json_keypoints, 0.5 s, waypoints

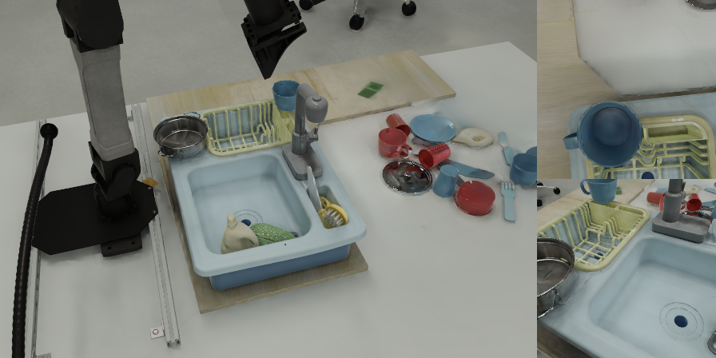R 309 89 209, 35 -4 -94, -9 -100 1, 36. Camera 81 -704 701, 21 70 -68, 96 -29 0
{"arm": {"points": [267.5, 93.6, 321.0, 311.6, 116.8, 208.4, 306.4, 61.1, 208.7]}}

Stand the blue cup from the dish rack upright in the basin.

{"arm": {"points": [312.6, 68.8, 262.7, 355.5, 101.0, 151.8, 348.0, 45.8, 147.0]}}
